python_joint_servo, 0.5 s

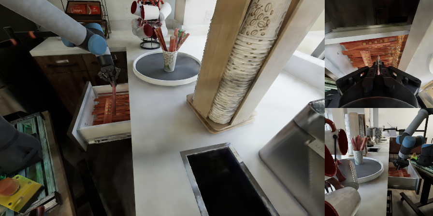R joints -166 -70 114 -123 -115 -41, 465 148 -20, -5 -46 -89, 85 -48 20, 5. Camera 271 -527 403, 47 56 -68, 78 -63 2
arm.servo_j([-2.892, -1.223, 1.982, -2.148, -2.012, -0.720])
arm.gripper.move(0.005)

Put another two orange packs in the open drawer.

arm.servo_j([-2.892, -1.149, 2.031, -2.274, -2.012, -0.720])
arm.gripper.move(0.000)
